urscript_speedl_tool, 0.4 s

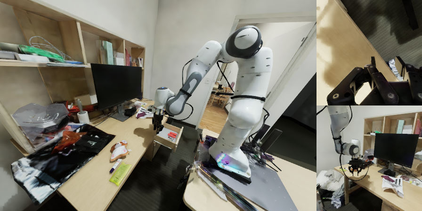R 40 475 555, 0 100 -1, 50 -1 -87, 43. Camera 554, 5 42 91, 99 -12 0

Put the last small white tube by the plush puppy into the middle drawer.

speedl(in_tool([-0.138, 0.045, -0.007, 0.01, 0.00, -0.43]), a=5)
rq_move(130)
